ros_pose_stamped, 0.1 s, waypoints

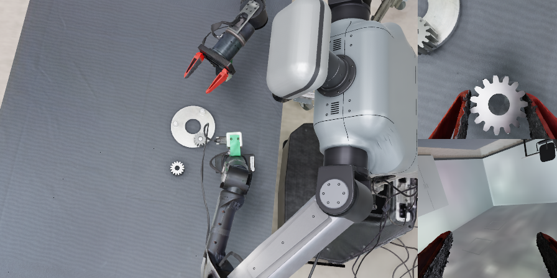R 337 -52 297, 54 82 -16, -78 57 26, 68. L 224 84 73, 4 -49 -87, -99 -13 3, 42. Camera 263 444 1408, 3 -29 -96, -99 -11 0
right_pose: {position: {x: 0.3373, y: -0.0520, z: 0.2968}, orientation: {x: -0.270, y: 0.710, z: 0.380, w: 0.527}}
right_gripper: {position: 0.0677}
left_pose: {position: {x: 0.2242, y: 0.0842, z: 0.0731}, orientation: {x: 0.730, y: -0.635, z: 0.180, w: 0.177}}
left_gripper: {position: 0.0419}

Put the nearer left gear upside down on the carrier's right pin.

right_pose: {position: {x: 0.3371, y: -0.0515, z: 0.2970}, orientation: {x: -0.270, y: 0.712, z: 0.384, w: 0.523}}
right_gripper: {position: 0.0676}
left_pose: {position: {x: 0.2407, y: 0.0780, z: 0.0982}, orientation: {x: 0.752, y: -0.606, z: 0.199, w: 0.166}}
left_gripper: {position: 0.0269}
